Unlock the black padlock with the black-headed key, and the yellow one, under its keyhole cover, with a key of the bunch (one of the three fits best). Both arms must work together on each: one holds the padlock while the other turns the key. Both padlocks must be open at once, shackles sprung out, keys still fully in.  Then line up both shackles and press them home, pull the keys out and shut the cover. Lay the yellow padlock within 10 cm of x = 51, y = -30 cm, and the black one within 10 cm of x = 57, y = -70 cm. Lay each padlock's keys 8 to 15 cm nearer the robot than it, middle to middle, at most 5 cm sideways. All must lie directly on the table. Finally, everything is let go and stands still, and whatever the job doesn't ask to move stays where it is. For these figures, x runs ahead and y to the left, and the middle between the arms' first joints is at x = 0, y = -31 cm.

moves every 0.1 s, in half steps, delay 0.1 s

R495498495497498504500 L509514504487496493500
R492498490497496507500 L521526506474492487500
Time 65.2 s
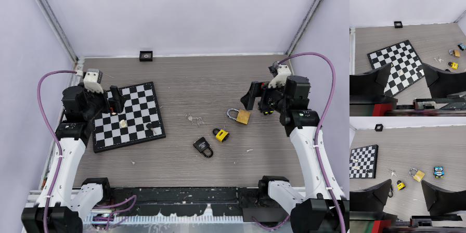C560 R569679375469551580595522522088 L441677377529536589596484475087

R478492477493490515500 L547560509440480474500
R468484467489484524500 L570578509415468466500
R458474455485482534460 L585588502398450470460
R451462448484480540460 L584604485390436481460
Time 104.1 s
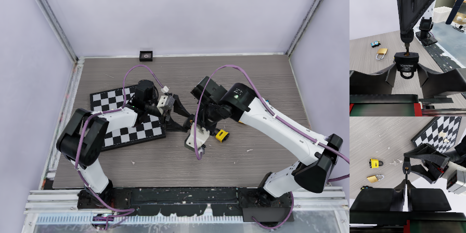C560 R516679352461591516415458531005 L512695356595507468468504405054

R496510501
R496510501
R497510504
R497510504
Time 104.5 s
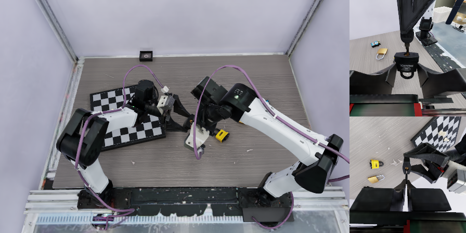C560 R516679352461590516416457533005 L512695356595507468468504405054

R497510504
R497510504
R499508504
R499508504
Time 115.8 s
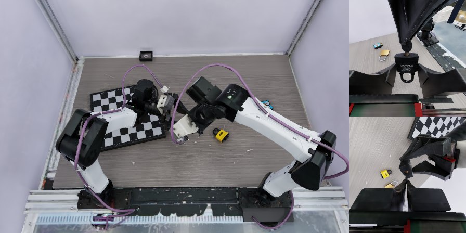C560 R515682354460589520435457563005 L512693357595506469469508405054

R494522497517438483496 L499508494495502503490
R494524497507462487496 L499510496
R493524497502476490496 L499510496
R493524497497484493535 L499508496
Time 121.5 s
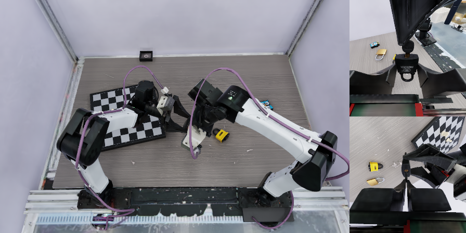C560 R515684354461591515416458533005 L512695355594506467467504406053

R494514497496498499496 L502488502504500499490
R494516497 L504484503507500497490
R494518499 L504480501507502495490
R494518497496500497496 L504478503507502495490
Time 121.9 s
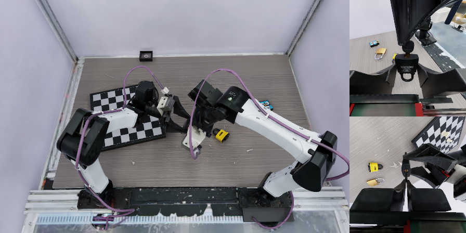C560 R515685354461591516416458534005 L511696355594507468468503405053

R494516497 L504476501507502493490
R496512497 L504478499507504495490
R496506497 L504482501505502495490
R496506497 L504482501505502495490
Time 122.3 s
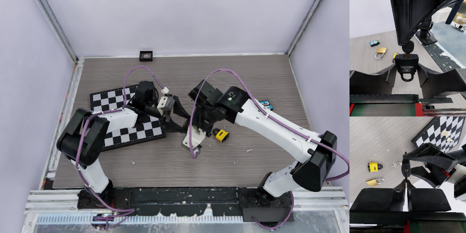C560 R515685354461591516416458534005 L511696355595507468468503405053

R496504497 L504482501505502495490
R496504497496498497535 L504482501507502495490
R496504497496498497535 L504482501507502495490
R498504498496500497529 L502482500507502495490
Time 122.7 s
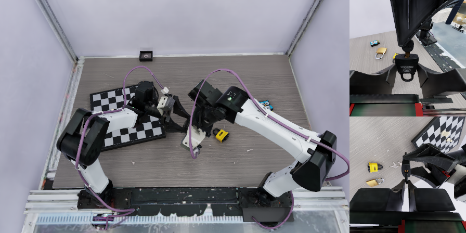C560 R514686354461591514416458534037 L511696356595507469468504405053

R502498498 L502486498
R504494499 L501490496
R504492499 L501492496
R504492499 L501492496
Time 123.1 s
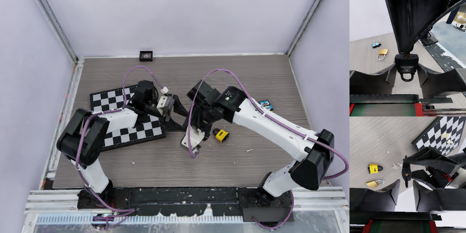C560 R514687354461591513416459534039 L512695356595506468468506405053

R504492499 L500494498
R502492500 L500494498
R502492502 L500494500
R504492503 L500496500
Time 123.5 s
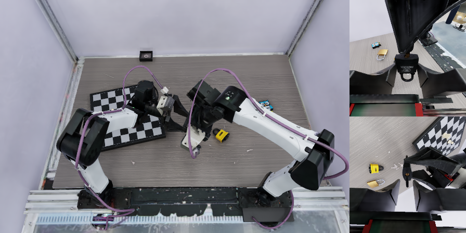C560 R514686354461591513415459534039 L512695356594506468468506406053

R508484501
R513478498
R515470499
R517470497
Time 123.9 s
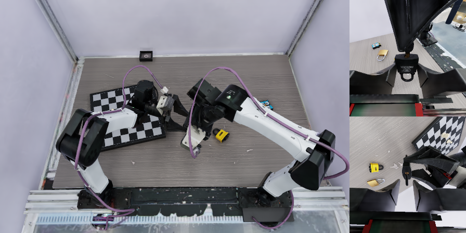C560 R515684353461591513415459534039 L512694356594506468467506406053

R519470497
R519474497
R516482499
R516484499
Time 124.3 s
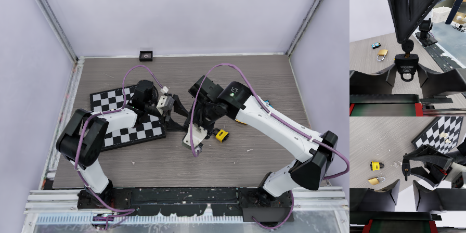C560 R516680353462592513415460534039 L512694355594506468467506406053

R516482499
R516476499
R514474501
R512478500
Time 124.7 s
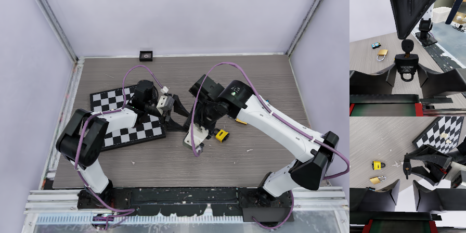C560 R516679352462592512415460534039 L512694356594506468467506406053

R512484500
R510488502
R510490502
R507488503
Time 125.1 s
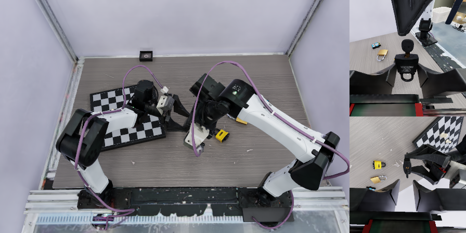C560 R517678352463592512415461535039 L512694356594506468467506406053

R507488503
R507490503
R507492503
R504498503
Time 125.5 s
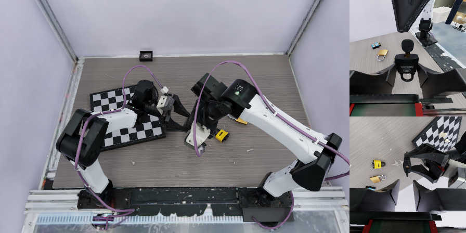C560 R517677352462591513415459534039 L512694356594506468467506406053

hold
R500504502
R500504500
hold
R500504500
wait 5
R496510501
R493518503
R487528504
R482538507500500500500
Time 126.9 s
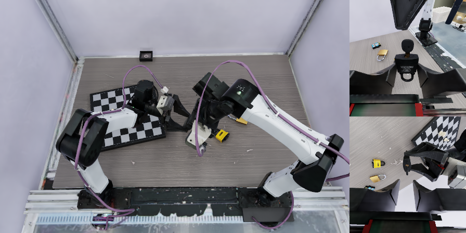C560 R518677352461591514415459534039 L512694356594506468467506406053

R480542506
R478542508
R482532509
R484524507
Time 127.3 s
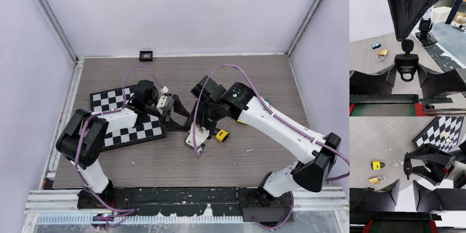C560 R517681353461591514415459534039 L512694356594506468467506406053

R487516504502500502461
R492516500500500500461
R494516499500500500476
R496514497
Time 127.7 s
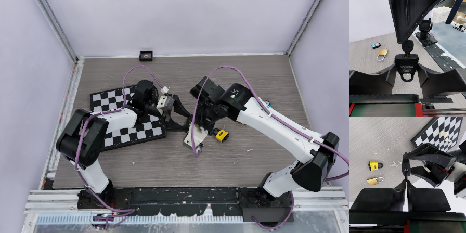C560 R515682354460591515416458533005 L512694356594506468467506406053

R496512497
R496508497
R497506495
R497506495
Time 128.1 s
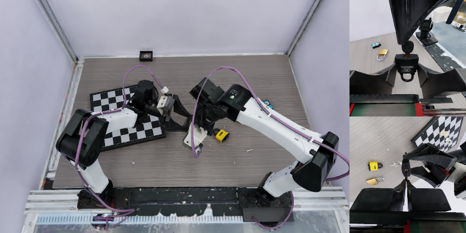C560 R515683354460590515416457533005 L512695356595507468468506405053

R494508497 L500500500498502500490
R494510497494500499496 L498502500
R495514495492498500496 L500500500
R497518495490496500496 L500498498
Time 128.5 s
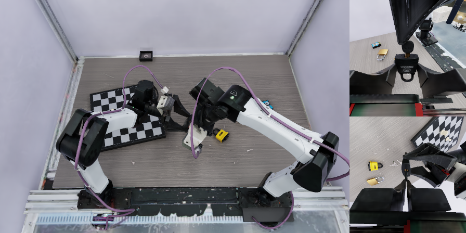C560 R515683354461590516416457534005 L512695356595507468468506405053

R498520498490496500496
R498524500492496500496 L500496498
R496526501492498499496 L500494498500502498490
R492526500494498497496 L500492498
R488520498497498495496 L502492500
R488516498501500496496 L500492498
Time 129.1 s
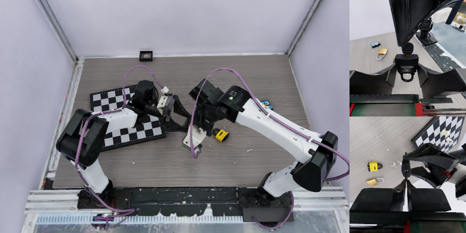C560 R515684355460590516416457534005 L512695356595507468468505405053

R489516496 L500490498
R487516491501502496496 L500492498
R489518492496500497496 L502492498
R493518493494498499496 L502492498
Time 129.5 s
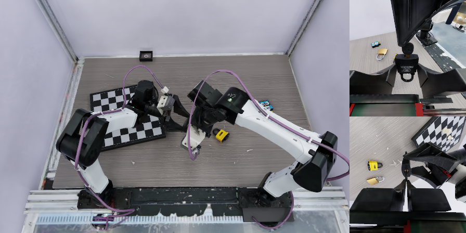C560 R515684355463591519416458534005 L512695356595507468468505405053

R493518495489496502496 L500492498
R493520495487494502496 L500494498
R493520495487494502496 L500494498
R491520494487494502496 L500494498
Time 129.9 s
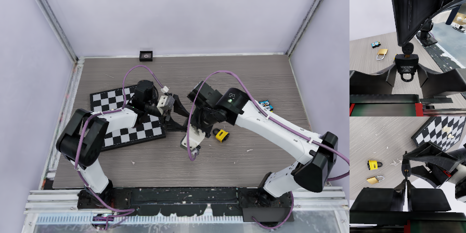C560 R515684355463591520416458534005 L512695356595507469468504405053

R489520492487492502496 L500496498
R489520492487492502496 L500496498
R489520492487492502496 L500496498
R490522490487492502496 L500496498
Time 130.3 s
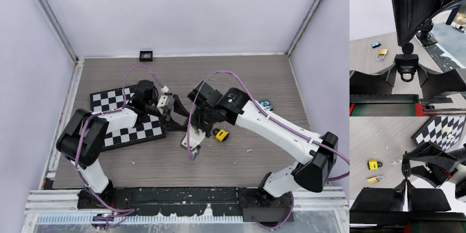C560 R515684355463590520416458534005 L512694356595506469468505405053

R490522490487492502496 L500496498
R490522490487492502496 L500496498
R488522490487492502496 L500496498
R490522490485492501496 L500496498
R490522490485492501496
R490522490485494501496
R488522490487492502496
R488522490487492502496
R490522490487492502496
R489522492487494502531 L498498498
R489522492485494501531 L498500498
R490520490487494502525 L498504500
R496500497495496503500 L498520510490490510490
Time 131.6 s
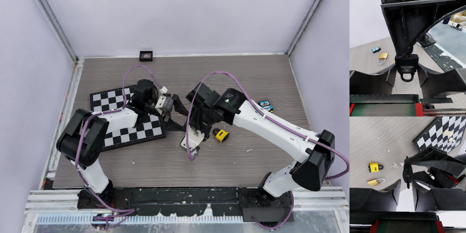C560 R514687354463591516415459534034 L512692354593504464464511407053

R498494498 L498522510490488510490
R498494498 L498524510488488512490
R498494498 L498524510488488512490
R500492498 L498524512488488512490
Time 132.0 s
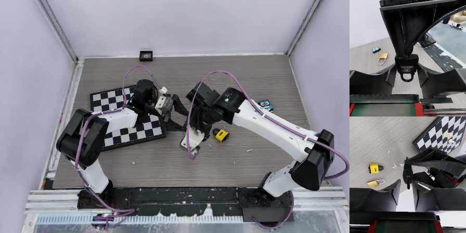C560 R514687354462591514415459534035 L512692354593504463463511408053

R505482497 L498524512488488512490
R509472496 L498524512488488512490
R513460494 L498522512486488512490
R519452495 L499524514485486513490
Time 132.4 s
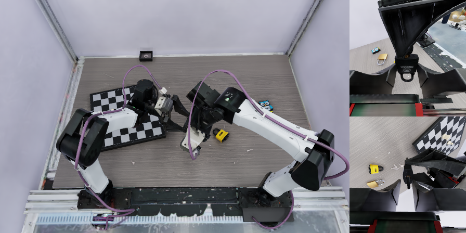C560 R514687352461591512415460533035 L512692354592503462462513409053

R518454501 L497526516485484513490
R520454504506504499500 L497528514483484515490
R520456504506504499500 L498528512483486513490
R520454504506504499500 L497524507486488512490
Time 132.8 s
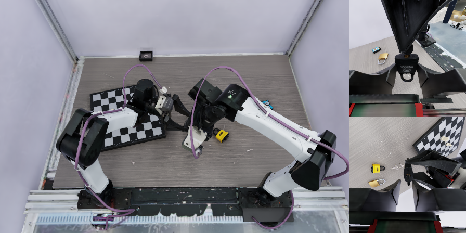C560 R515684352461592510414460533035 L512692355593504464464511407053

R519454506508504501500 L497518504490492508490
R519456506508504501500 L496514499491496506490
R519460506508504501500 L496510497493500503490
R517458505508504501500 L497506495
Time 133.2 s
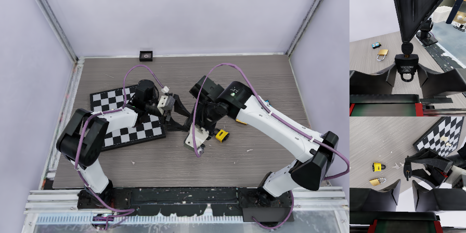C560 R516681351462592509414461533035 L512695356595507468468505405053

R515458507510504502500 L499502496
R513462507510504502500 L499502494
R513468507510506502500 L499502496
R513470509510506502500 L499502496
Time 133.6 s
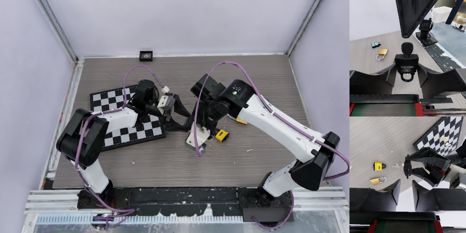C560 R517680351462592509414461533035 L512695356595507468468505405053

R511468508510506502500 L499502496
R511470508510504502500 L499504496
R511476508508504501500 L499504496
R511488506506504499500 L499504496
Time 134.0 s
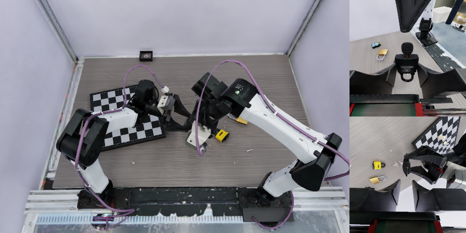C560 R517677351461591511415459533035 L512694356594507468468505406053

R507500505 L498504498
R503504505 L500504498
R500504502
R498504502
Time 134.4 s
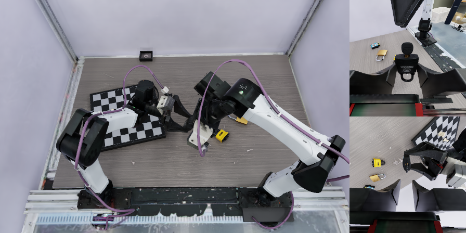C560 R518675352461591514415459533035 L512694355594506467467506406053

R498504500
R498504500 L500504502
R498504500
R498504500
R498504500
R498504500
R498504500
R498504500
R498504500
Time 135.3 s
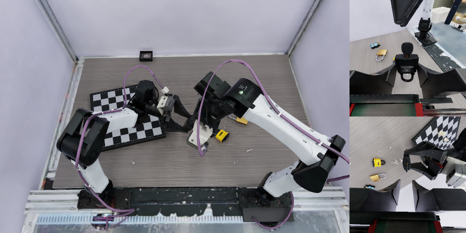C560 R519675352461591514415459533035 L512695355594506467467505406053

R498504500
R498504498 L505498515497494506490
R499502494 L510494530494490509490
R501498486 L518488568488480522490
R502494478 L527478605486472532490
R507492473 L525476625486466544490
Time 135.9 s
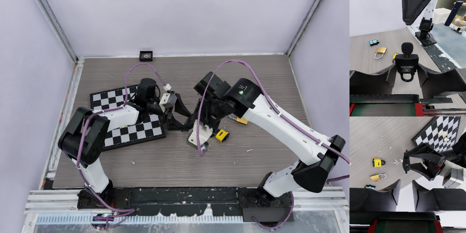C560 R519675352461591514416459534035 L514693361595511470470497404053

R509488465 L514490621482462554490
R514486460 L497510603478462561490
R518488459 L484522586476462565490
R522492461 L471528568479466565490
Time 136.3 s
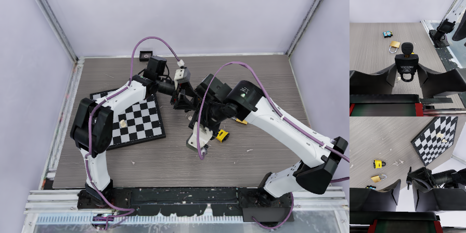C560 R518673348460590514416457533035 L519690380594531484488487402053

R524496462 L466526553484470564490
R523500464499500494500 L459526533488474561490
R523500464 L460524519493478560490
R525502466 L459528500495480558490
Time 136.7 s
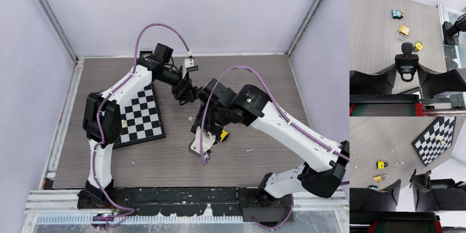C560 R520672344460590514416457533035 L516694388585552493504480402053

R524504468 L463528489499484557490
R526506468 L467530469502488553490
R526506470 L471532460505488550490
R526508470 L471536450508490546490
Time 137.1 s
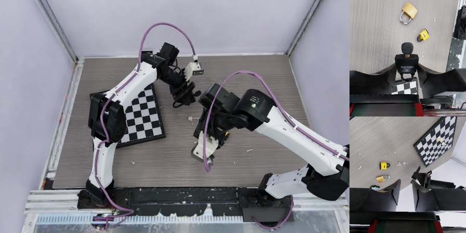C560 R522672341460591514416458534035 L512700387570572497516480403053

R526508472 L471538439510488545490
R526510472 L472532423513488541490
R525512474 L480514423520490534490
R525514476 L490504423526490525490
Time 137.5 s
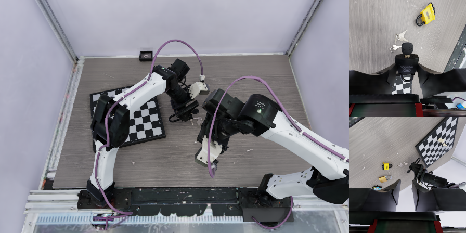C560 R524673337460591514416458534035 L508715372547588494522482404053

R525514476 L496508424526490521490
R524514478 L498520424525490517490
R522512480 L502530427523490517490
R519510483 L501534449522490510490
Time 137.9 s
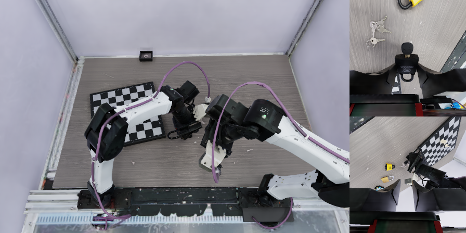C560 R527675334461591514416459534035 L508723354535594498522489403053

R515508487 L505532472522488504490
R510506492 L504524503521488498490
R507506493 L506516520520490494490
R507506495 L509506528520492494490
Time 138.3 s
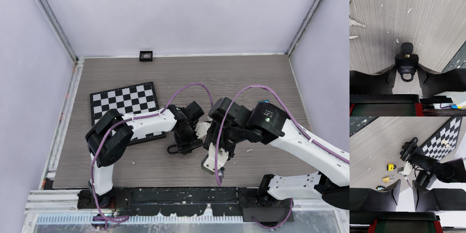C560 R528675333461591514416458534035 L507731347530595500523492403053

R507504495 L507504526518494493490
R507504495 L504504523515494497490
R505502495 L498506520513494498490
R505502497 L499502518510494500490
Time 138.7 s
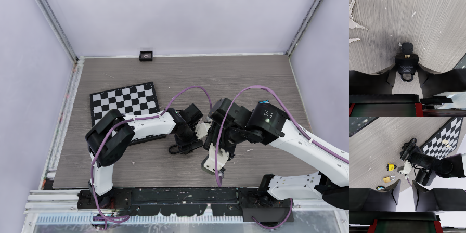C560 R529675333461591514415459534035 L508734349534594504525495403053

L497502516510496502490
L495502515510496502523
L495502513508496501523
L495502515508496501522
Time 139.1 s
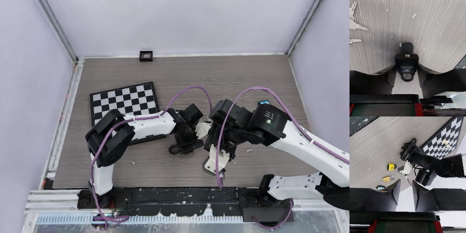C560 R529675333461591515415459533035 L509734349535593505525496403073

L490502510507496505500
L487504506505496507500
L487504504503496507500
L489502502
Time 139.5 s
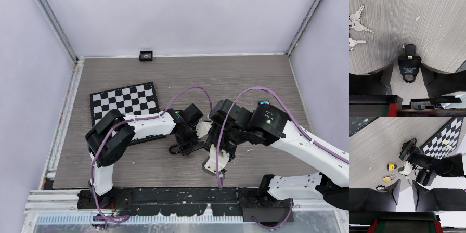C560 R529675333462591515415459533035 L509734351534594508526499403075

L494500499
L496500497
L497500495
L496500497
